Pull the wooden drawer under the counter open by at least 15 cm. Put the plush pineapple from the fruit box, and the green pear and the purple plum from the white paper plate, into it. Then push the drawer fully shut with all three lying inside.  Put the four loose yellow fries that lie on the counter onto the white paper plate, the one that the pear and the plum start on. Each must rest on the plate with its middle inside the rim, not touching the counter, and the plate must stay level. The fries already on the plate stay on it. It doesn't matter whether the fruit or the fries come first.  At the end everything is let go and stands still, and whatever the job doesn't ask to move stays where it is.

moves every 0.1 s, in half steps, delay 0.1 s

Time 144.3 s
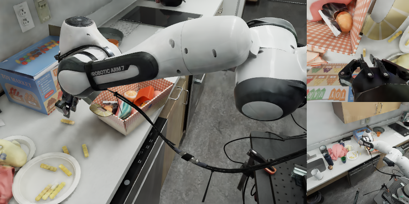C540 R424644402470595507465496406031e552565350

R507500498
R504502498
hold
hold
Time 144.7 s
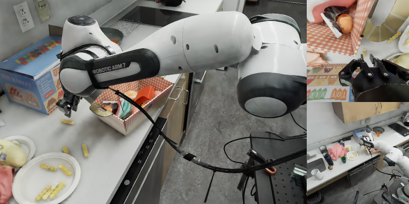C540 R425643402469595507465495406031e553563350

hold
hold
R499500504
R499500504
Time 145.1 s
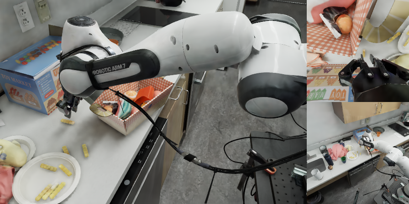C540 R425644401469595507465495406031e553563349

R499500504
R499500504
R499500504
R493524510500504500500
R486548512500506500500
R480560513500506500500
R475566513500506500500
R472554511500506503500
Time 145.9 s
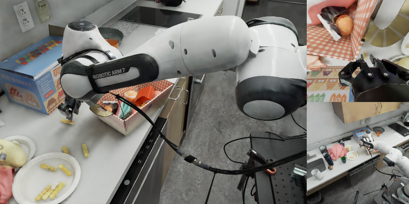C540 R425648402471595507465496407031e552565350

R470540510499506504500
R472528507499504504500
R474520505498504503500
R478514506498504503500
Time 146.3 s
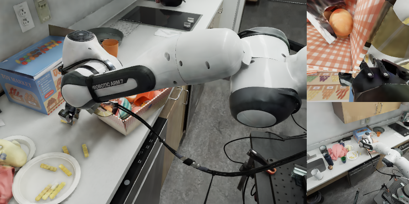C540 R424654403471595508464497407031e551571351

R482514504498504503500
R486514502496504502500
R487512500496504502500
R487510500496504502468
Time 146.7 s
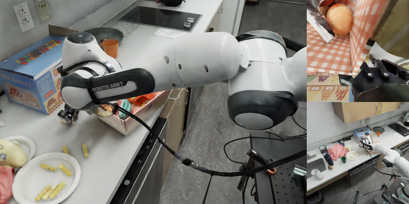C540 R423655403470595509464497407031e551573352

R487510500496504502468
R487510500496504502470
R487510500496504502479
R488508499496504502488
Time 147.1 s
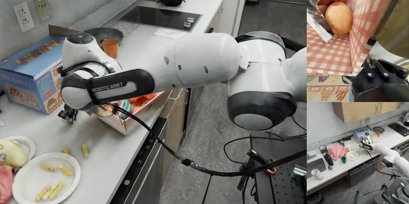C540 R422655404470595509464497407011e550574352

R492508497497502500488
R496508495497500500488
R499508494
R502508494
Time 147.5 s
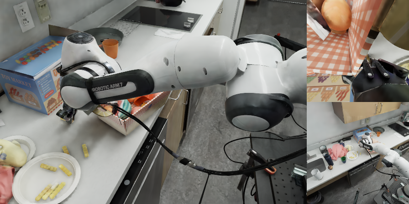C540 R421655404469595508462496407011e550576353

R504508495
R505508494
R512466491504498498490
R521426489510498497490
R521426489510498497490
R522430491510498497490
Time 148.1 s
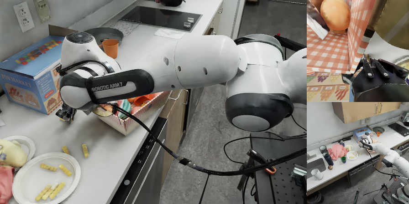C540 R420654403468595508463496407011e550575353

R524446498508500496490
R525464507508500496490
R524472511508500496490
R523474510508500496490
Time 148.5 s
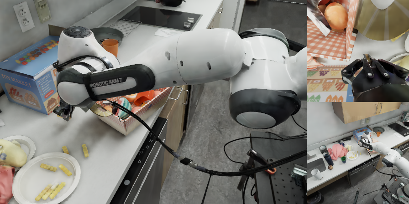C540 R421649402468594509463497407011e551571350

R518476506
R518486503
R516500505
R515514506
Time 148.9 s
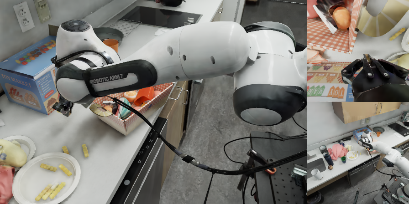C540 R422644402469594512464500407011e552567349

R510518507
R504514505
R496506502
R493500500
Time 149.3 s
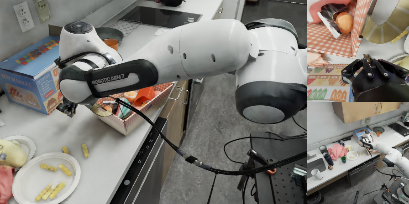C540 R424646403470595512463500407011e552565348

R491498498
R493498500
R493498500
R494498501
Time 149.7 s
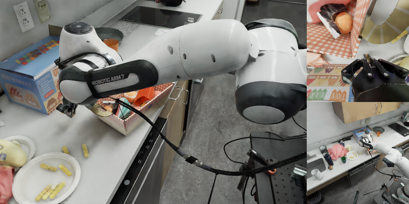C540 R424646402470595512463500407011e552565348

R494498501
R496500502
R496502502
R498504503
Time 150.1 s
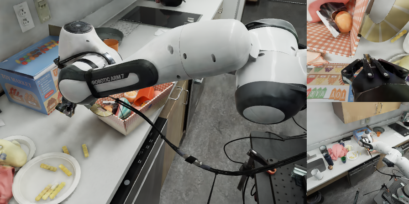C540 R423645402470594512463500407011e552565348

R499504502
R500506503
R500504503
hold
hold
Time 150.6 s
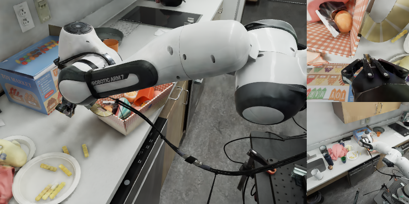C540 R423646402470594513463500407011e552566348

hold
hold
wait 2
R497494468
R493488440
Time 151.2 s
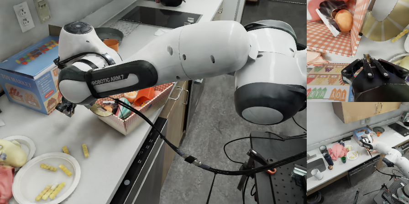C540 R423646403469594513463500407011e552566348

R492484424498502499490
R495482408
R500478404500506497490
R509478416500506497490
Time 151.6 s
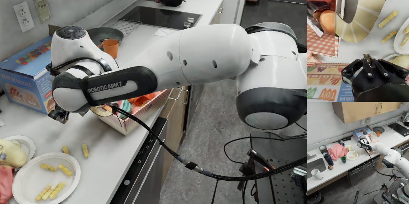C540 R420645392469594511465500406011e551566344

R514480415501508496490
R519484416499508494490
R521486423499508494490
R522490419501508496490
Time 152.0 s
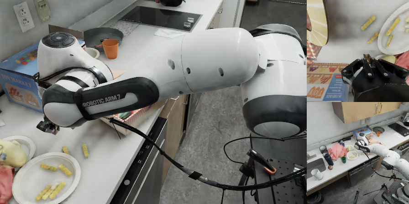C540 R417643379469594511465499407011e551564338

R520494417501508496490
R521496423501508496490
R516502419501508496490
R513508420500508497490
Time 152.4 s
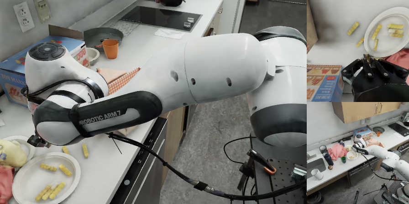C540 R416644365470595511464500407011e552563333

R513510430500508497490
R510518434502506497490
R507524445502506497490
R505526454502506497490
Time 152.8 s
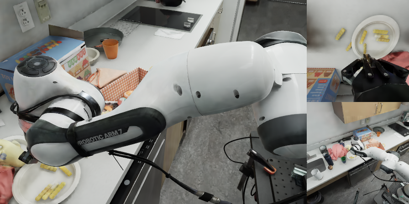C540 R416645353470595511463499407011e552564328

R502526461502508497490
R499520472503506500490
R498518483503506500490
R500518493503506500490
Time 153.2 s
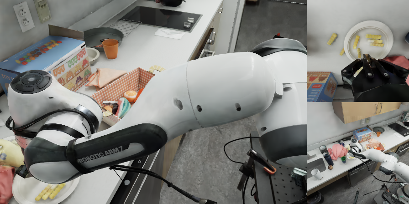C540 R416649347472595511463499407011e551566325

R500518500503506500490
R499518502503506500490
R499516502
R498516503
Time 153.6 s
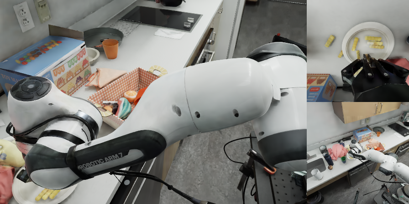C540 R416652346473596511462500407011e551567325

R498512503
R498508503502504504514
R496504505502504504513
R496504505502504504513
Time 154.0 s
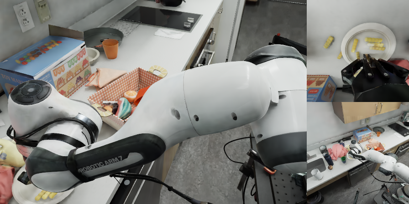C540 R416654346473596511462500407015e551568325

R496504505502504504506
R496502505502504504500
R498500503
hold
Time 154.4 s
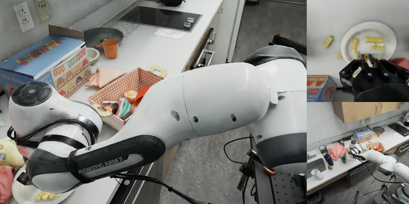C540 R416654346472595512462500408024e551569325

hold
hold
R504500498
R504500498
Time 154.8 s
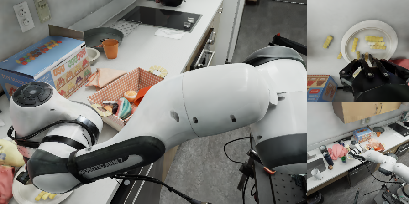C540 R415655347471595512461500408024e551569325

R504498498
hold
hold
hold
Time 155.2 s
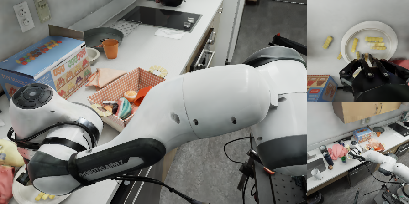C540 R416655346471595513461501408024e551569324

hold
hold
hold
hold
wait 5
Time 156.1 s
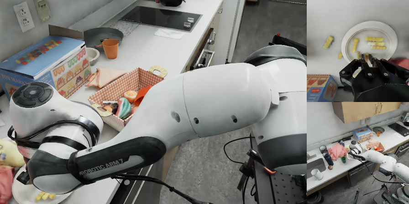C540 R416654347471595513460501408024e551568324

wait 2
R512474507497506498500
R525448514496512495500
R544442531493526492500
R562448547490536487500
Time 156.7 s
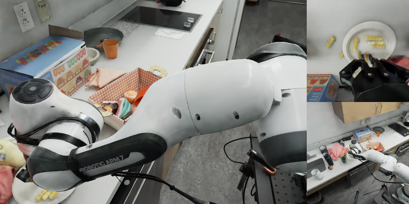C540 R417651348472595513458500409024e552566324

R575460560488542483507
R580470563486546482507
R576478558485548484506
R572482550485548484500
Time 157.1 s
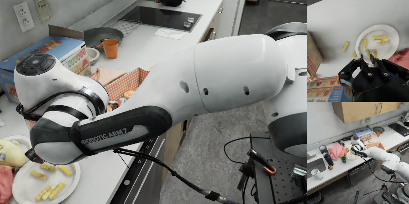C540 R426645357481597514440499420031e554558326

R550488530486534489500
R542492524486532489500
R536498522484532491500
R533500523486532492500
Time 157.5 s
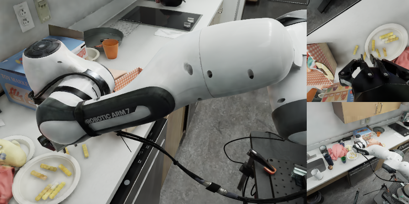C540 R434643364489599512426500432031e556554327

R527502521488528493500
R522502517489524494500
R519500512489520494500
R514500508489516494500
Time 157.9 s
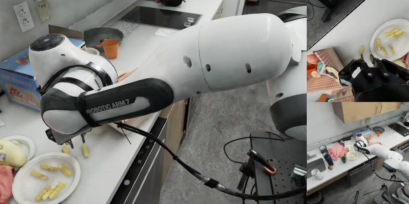C540 R439644368494599510418501443031e556554329

R512500507490514497500
R511498506490514497500
R511498506490514497500
R508498503490512497500
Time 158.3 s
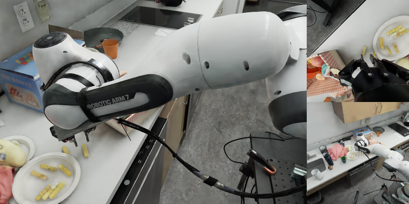C540 R441644370497600509415502448031e556553330

R504496501491508498500
R500496497493506500500
R499496494493504500500
R498496493493504500500
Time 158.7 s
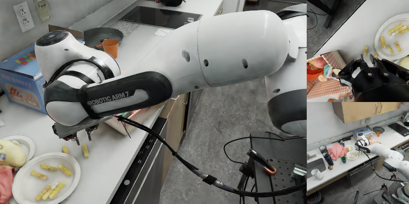C540 R442644371498600508413502451031e556553330

R498496493493504500500
R496494495
R494494498
R493496500
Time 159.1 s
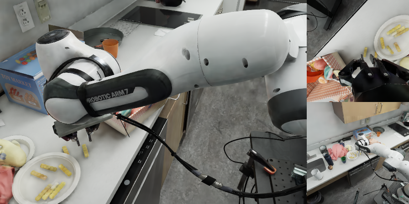C540 R443644370498600505412501452031e556553330

R494498501
R494502501
R496504502
R496506502
